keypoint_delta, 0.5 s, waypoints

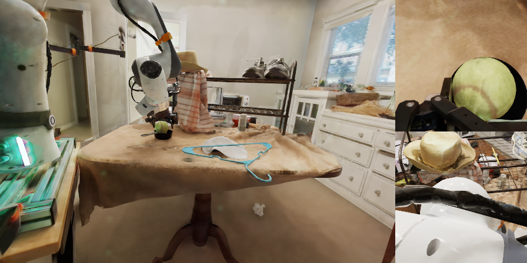R -153 193 853, 0 71 71, 100 0 0, 80. Camera 256, 1 24 97, 100 -6 0

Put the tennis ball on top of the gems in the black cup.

R499415449504500499495500499
